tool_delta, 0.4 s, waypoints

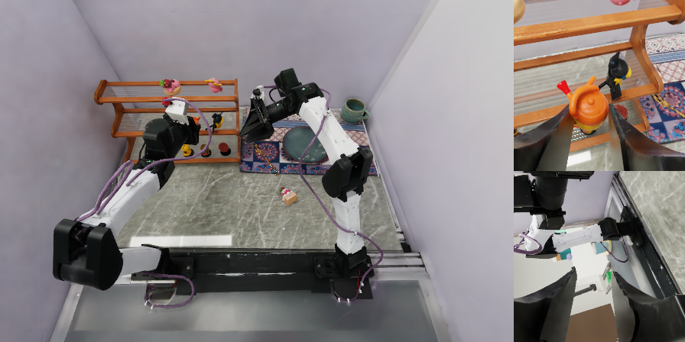R -23 552 465, -92 33 -23, 31 94 13, 41. L -207 591 539, 24 13 96, 97 -1 -24, 38. Camera 859, 2 86 52, 100 -2 0

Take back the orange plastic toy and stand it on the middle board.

R500499500500500500499 L490460549519499499462
